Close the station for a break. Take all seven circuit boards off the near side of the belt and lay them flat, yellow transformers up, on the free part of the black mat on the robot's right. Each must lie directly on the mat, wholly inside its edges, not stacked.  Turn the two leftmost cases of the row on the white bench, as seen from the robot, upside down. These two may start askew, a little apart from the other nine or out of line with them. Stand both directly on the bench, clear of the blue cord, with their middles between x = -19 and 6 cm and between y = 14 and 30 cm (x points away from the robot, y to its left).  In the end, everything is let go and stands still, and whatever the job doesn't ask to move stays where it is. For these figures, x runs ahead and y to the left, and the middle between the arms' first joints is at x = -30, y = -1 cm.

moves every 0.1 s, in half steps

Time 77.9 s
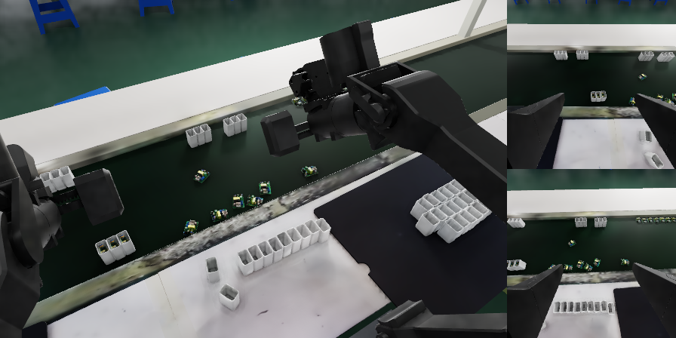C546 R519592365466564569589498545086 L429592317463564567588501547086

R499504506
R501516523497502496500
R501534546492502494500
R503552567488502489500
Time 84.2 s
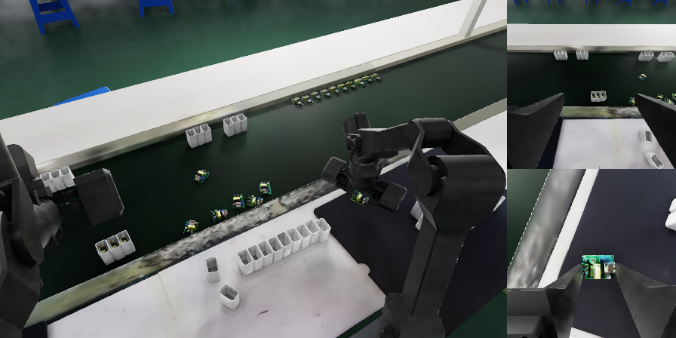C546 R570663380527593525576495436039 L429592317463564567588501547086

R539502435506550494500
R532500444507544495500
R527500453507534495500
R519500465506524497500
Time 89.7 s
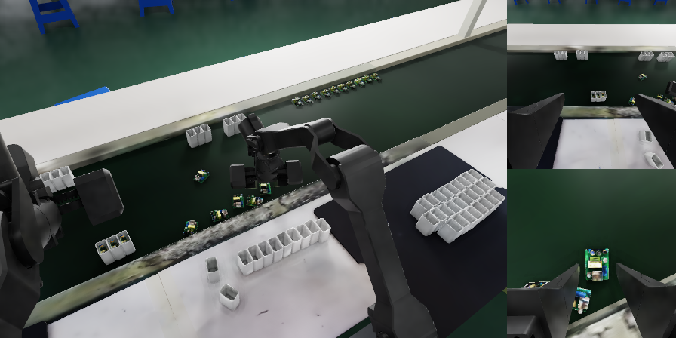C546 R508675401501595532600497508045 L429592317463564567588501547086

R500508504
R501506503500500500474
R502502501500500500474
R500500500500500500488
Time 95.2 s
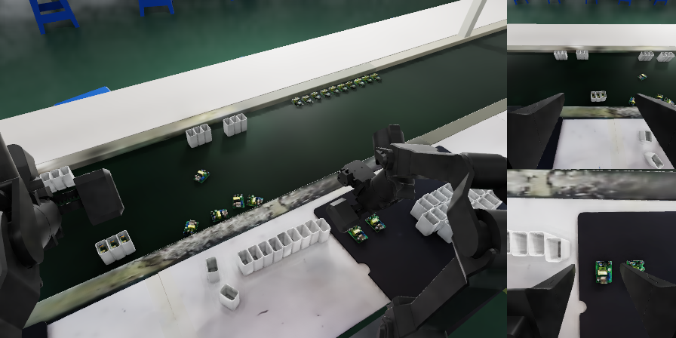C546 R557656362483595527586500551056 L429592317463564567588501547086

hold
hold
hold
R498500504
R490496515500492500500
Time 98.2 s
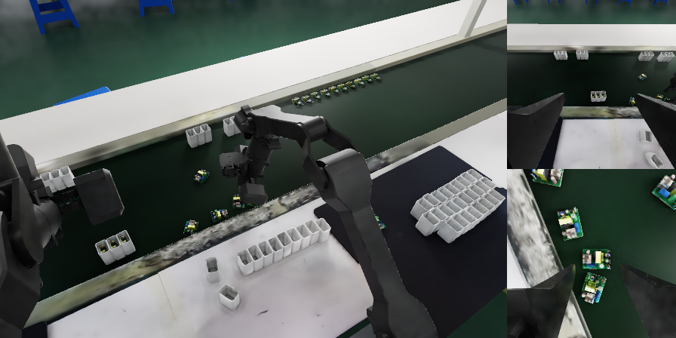C546 R491671389468594493486503599056 L429592317463564567588501547086

R492524498
R490526497
R494520499
R496514500
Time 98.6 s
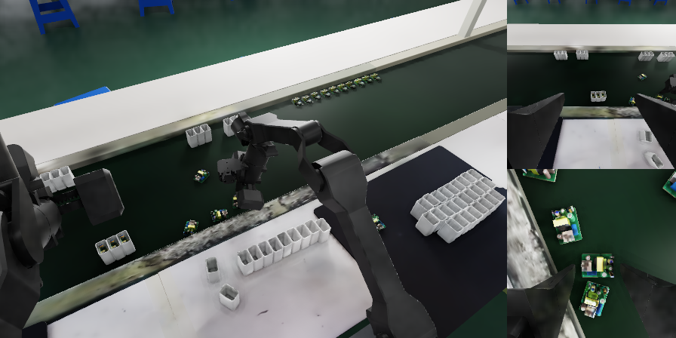C546 R490676388468594493486503599056 L429592317463564567588501547086

R497508501
R497506501502502501478
R498500499502502501478
R500498500500500500491
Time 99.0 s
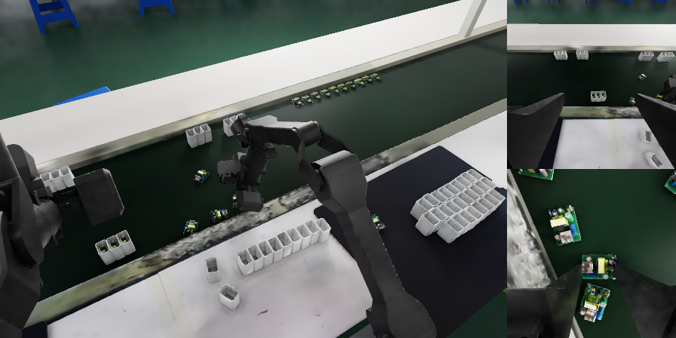C546 R489677388468594494487502599039 L429592317463564567588501547086

R499498502500500500495
R499500502500500500495
R500500500500500500495
R501478498500500500505
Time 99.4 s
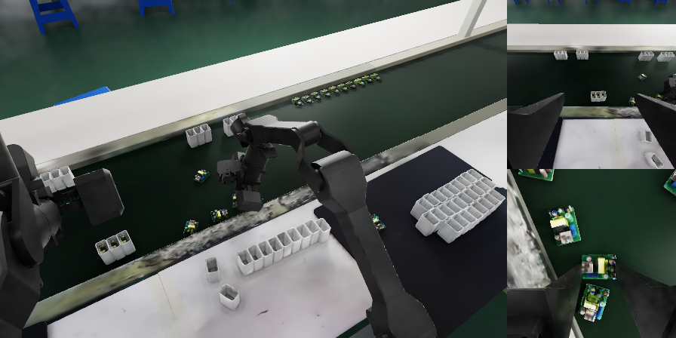C546 R489676388468594494487502599039 L429592317463564567588501547086

R500456500
R518432505
R536420505
R527450505
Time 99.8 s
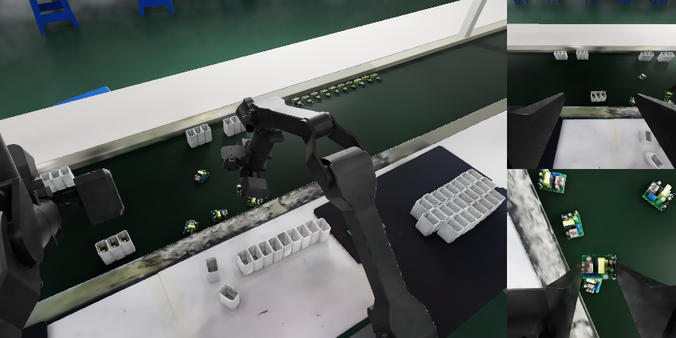C546 R493665389468594494488502599039 L429592317463564567588501547086

R508484502
hold
hold
hold
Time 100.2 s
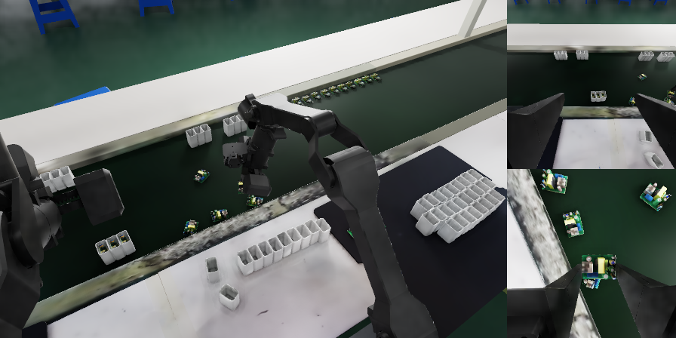C546 R494663389468594494487502599039 L429592317463564567588501547086

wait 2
R510500507500502500500
R539500525500512500500
R580500549500526500500
R623502567500540500500
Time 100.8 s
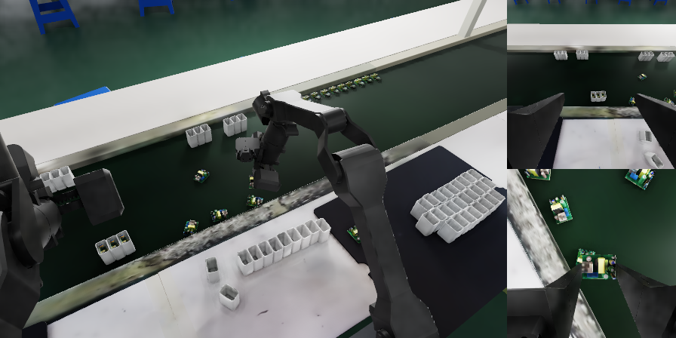C546 R504663396467594498499502600039 L429592317463564567588501547086

R658502577500550500500
R687504574500556500500
R712502565500560500500
R729504546500564500500
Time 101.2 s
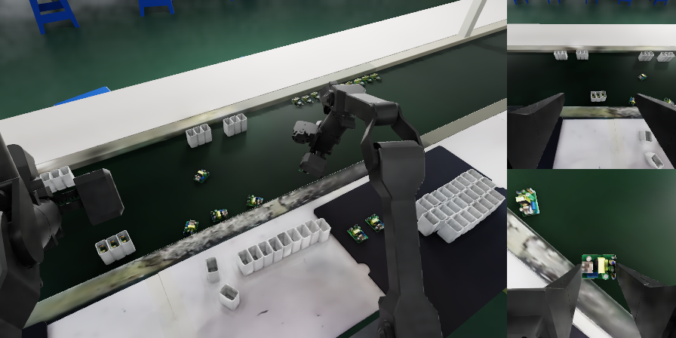C546 R543664409469594511538502592039 L429592317463564567588501547086

R736504525500564500500
R731504504500564500500
R716504485500560500500
R689504471500552500500
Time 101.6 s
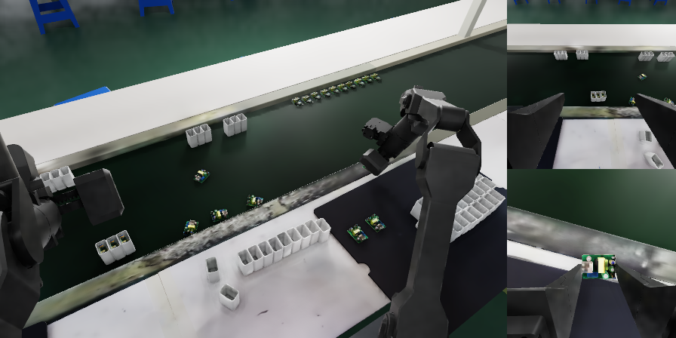C546 R588664410476594523574502567039 L429592317463564567588501547086

R657504463500542500500
R617502467498532499500
R569502477498520499500
R524500493500508500500
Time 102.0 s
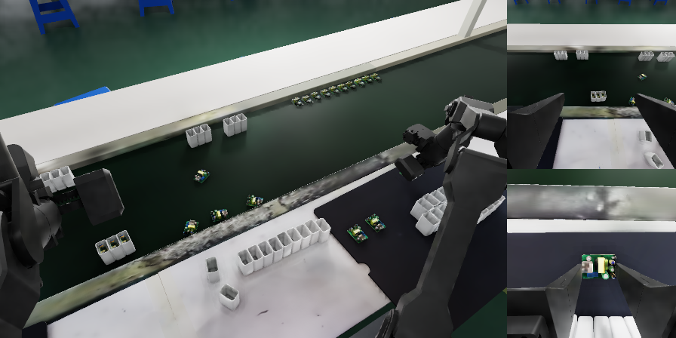C546 R608665404482595527586502552039 L429592317463564567588501547086

hold
hold
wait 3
R500512500
R498524499
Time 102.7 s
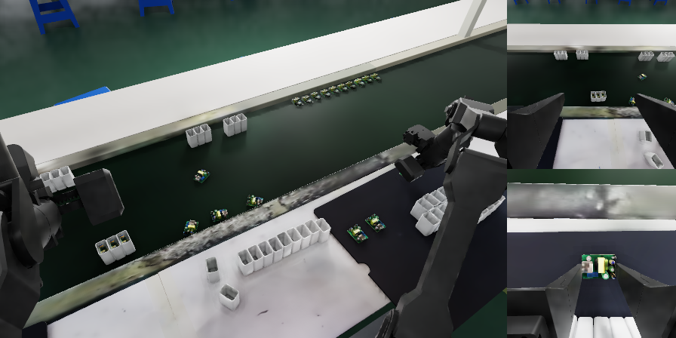C546 R608666404482595527586502552039 L429592317463564567588501547086

R500526500
R500520500
R500514500
R500508500
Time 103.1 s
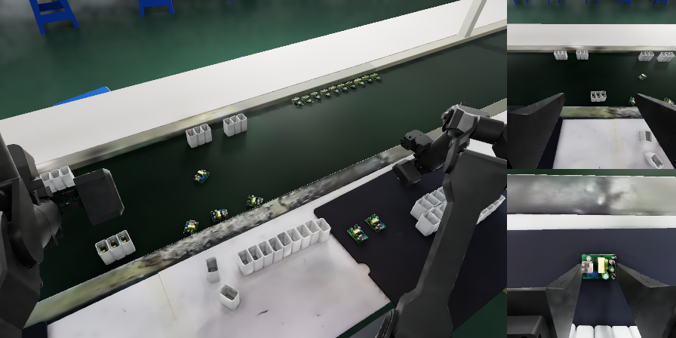C546 R608670404482595527586502552039 L429592317463564567588501547086

R500506500
R500502500500500500518
R500500500500500500518
R500482500500500500511
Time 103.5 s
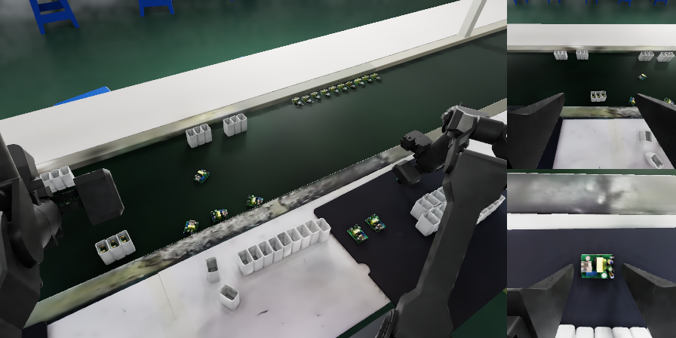C546 R608670404482595527586502552058 L429592317463564567588501547086

R500464500
R483448502
R465444502
R474466502
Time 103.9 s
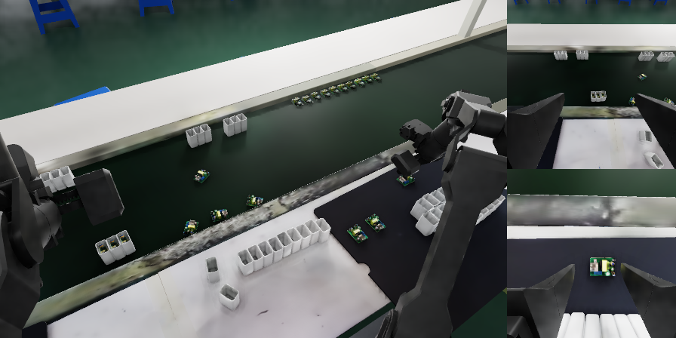C546 R604660405482595527586502552057 L429592317463564567588501547086

R493490501
R504500497
hold
hold
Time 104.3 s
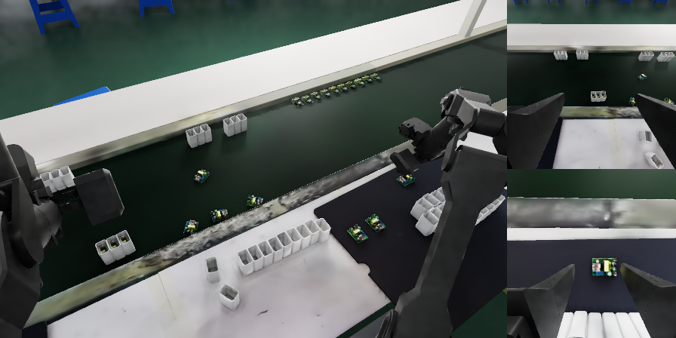C546 R604660404482595527586502551057 L429592317463564567588501547086

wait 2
R492502507
R464506526504496500500
R422510549509490500500
R377516566511486501500
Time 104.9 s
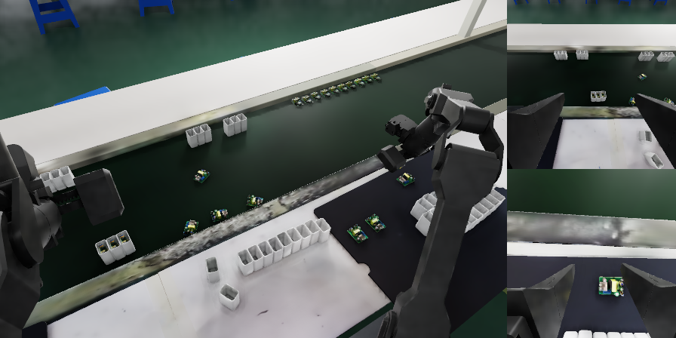C546 R593661411481594530583499555057 L429592317463564567588501547086

R336516574512484502500
R301518573515480506500
R272518563516478508500
R248520543517476511500
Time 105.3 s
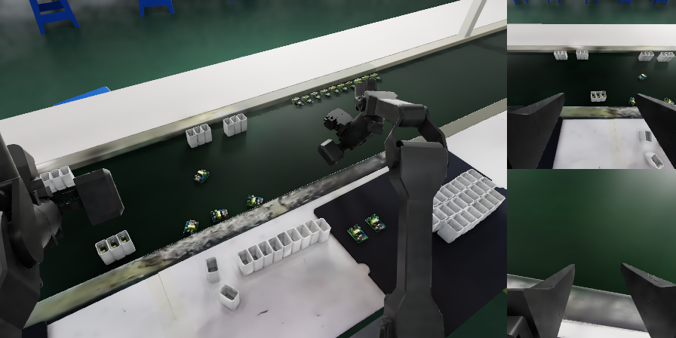C546 R553665425473589536575496566057 L429592317463564567588501547086

R234514520515476515500
R230514493514474516500
R240512466512476520500
R258508444509476521500
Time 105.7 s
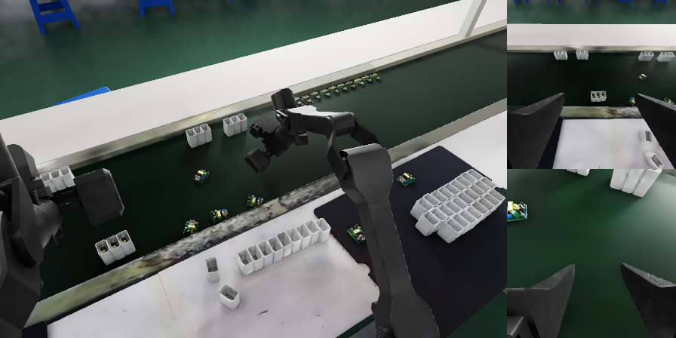C546 R506667424459583539565496576057 L429592317463564567588501547086

R291506433506480519500
R331504431503482515500
R374504442503486511500
R428502464501492507500
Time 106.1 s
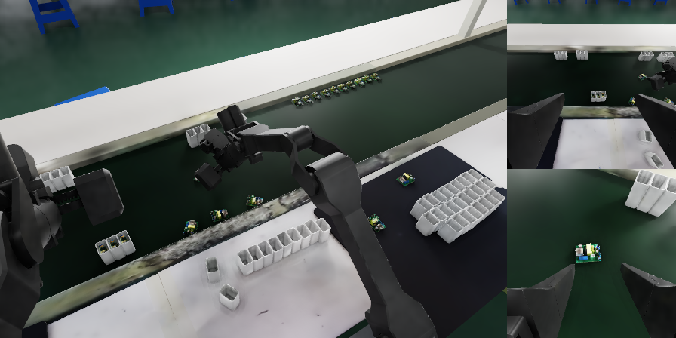C546 R470668411446576536555500584057 L429592317463564567588501547086

R473502483
hold
hold
hold
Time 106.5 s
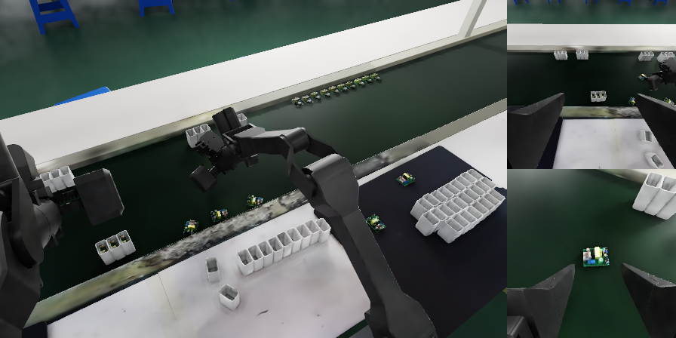C546 R467669409445575535554500584057 L429592317463564567588501547086

hold
R494510503500496500500
R486520509500494500500
R483522511500494500500
R487518507
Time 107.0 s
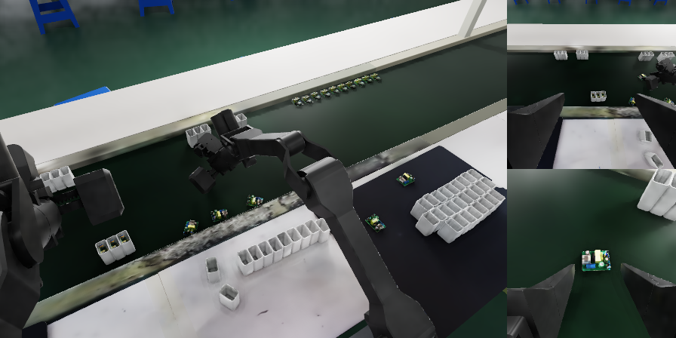C546 R465672411444575534552501586057 L429592317463564567588501547086

R486516509
R484518509
R487514507
R493508505
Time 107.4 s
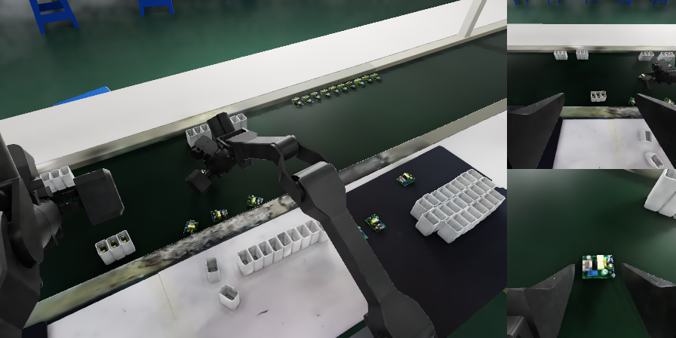C546 R462675412443575533551500586057 L429592317463564567588501547086

R494508503
R496504503500498500477
R499504502500498500477
R502502501500500500490
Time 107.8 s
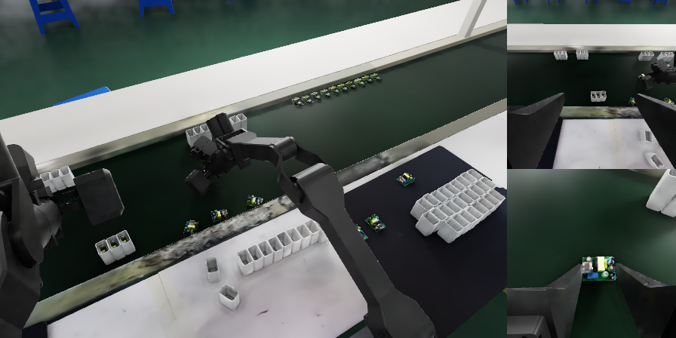C546 R461676412443575533550501586039 L429592317463564567588501547086

hold
hold
hold
R500478500500500500506
R500456500
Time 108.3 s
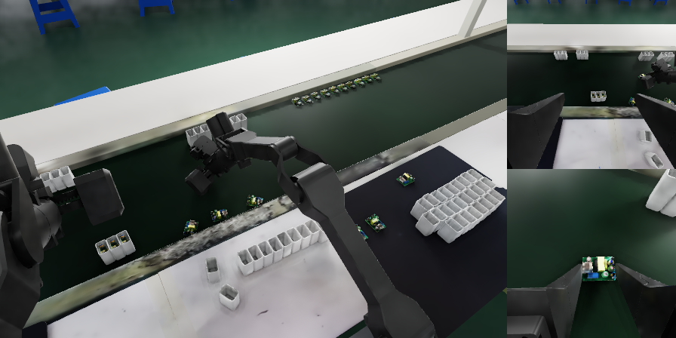C546 R461674412443576532550501586039 L429592317463564567588501547086

R518430500
R535418498
R548418496
R546416495
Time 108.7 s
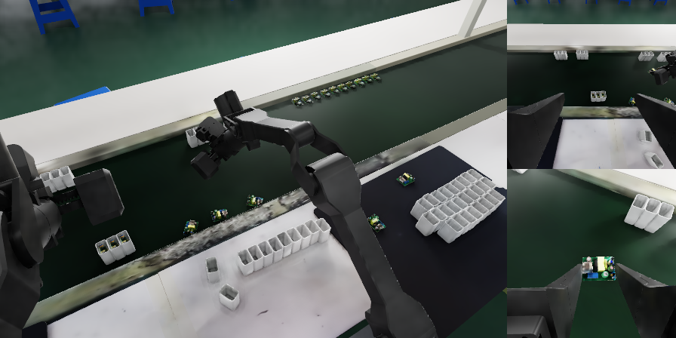C546 R468658412443575533551501586039 L429592317463564567588501547086

R527450496
R508482498
R499504497
hold
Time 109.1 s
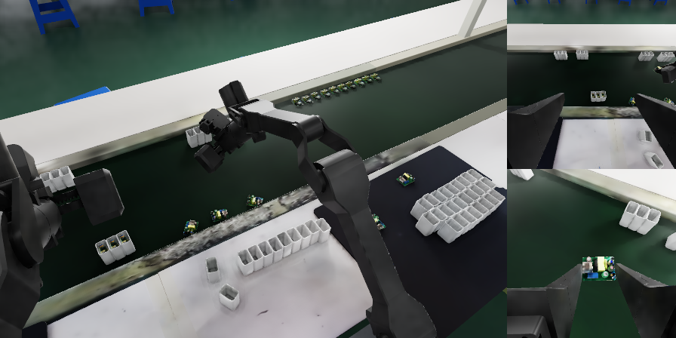C546 R470653412443575533551501586039 L429592317463564567588501547086

hold
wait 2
R512500507500502500500
R545500522500512500500
R593504538501524498500
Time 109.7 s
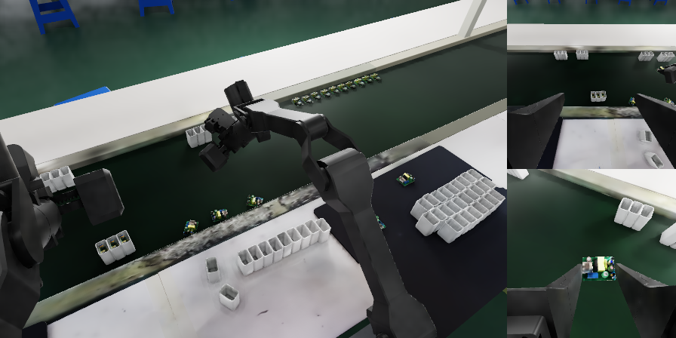C546 R476654414445575535555501584039 L429592317463564567588501547086

R638506551501536498500
R679506554500548500500
R712508544500556500500
R733510526500560500500
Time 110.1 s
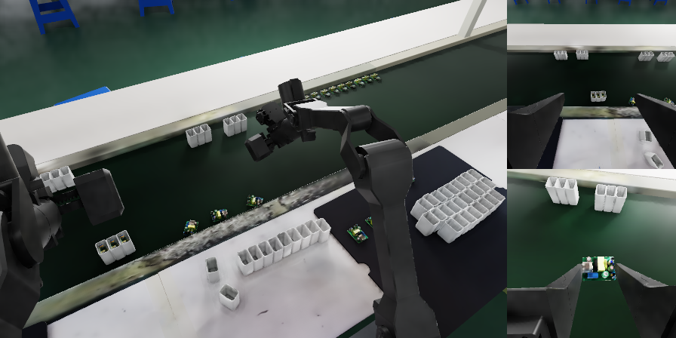C546 R513655423460576552580500561039 L429592317463564567588501547086

R743512502501564498500
R746514476500566500500
R736516451500566500500
R718514430500562500500
